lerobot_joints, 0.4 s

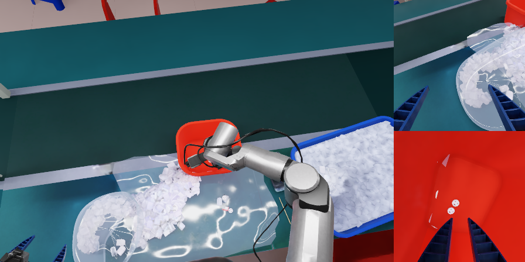R joints -81 -45 82 -74 104 -62 37, 503 -158 81, 22 2 -97, 94 27 22, 25. L joints 31 25 56 -124 -88 -77 -35, 251 418 207, 76 -31 -57, -40 -92 -4, 102. Camera 142 -36 1115, 42 -7 -90, -16 -99 0
{"right_j1.pos": -80.9, "right_j2.pos": -44.7, "right_j3.pos": 82.3, "right_j4.pos": -73.9, "right_j5.pos": 104.2, "right_j6.pos": -61.9, "right_j7.pos": 36.9, "right_grip.pos": 24, "left_j1.pos": 30.8, "left_j2.pos": 24.7, "left_j3.pos": 55.9, "left_j4.pos": -124.0, "left_j5.pos": -87.8, "left_j6.pos": -76.8, "left_j7.pos": -34.6, "left_grip.pos": 100}

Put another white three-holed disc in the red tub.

{"right_j1.pos": -85.8, "right_j2.pos": -52.1, "right_j3.pos": 79.3, "right_j4.pos": -86.0, "right_j5.pos": 99.0, "right_j6.pos": -72.7, "right_j7.pos": 54.3, "right_grip.pos": 24, "left_j1.pos": 30.8, "left_j2.pos": 24.7, "left_j3.pos": 55.9, "left_j4.pos": -124.0, "left_j5.pos": -87.8, "left_j6.pos": -76.8, "left_j7.pos": -34.6, "left_grip.pos": 100}
